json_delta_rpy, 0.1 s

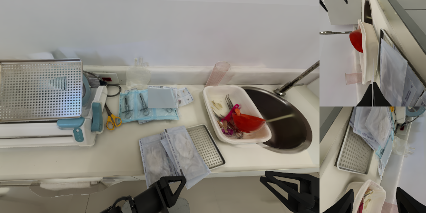R 274 -302 129, 59 69 -41, 27 31 91, 49. L 282 -78 75, 40 -89 -20, -7 18 -98, 1. Camera 273 4 480, 57 -5 -82, -5 -100 3

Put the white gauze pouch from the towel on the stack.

{"right": {"position": {"x": 0.5, "y": -0.1, "z": 0.7}, "grip": 0.56}, "left": {"position": {"x": 1.2, "y": -1.1, "z": 0.3}, "rotation": {"roll": 0.2, "pitch": 0.0, "yaw": -0.2}, "grip": 0.46}}
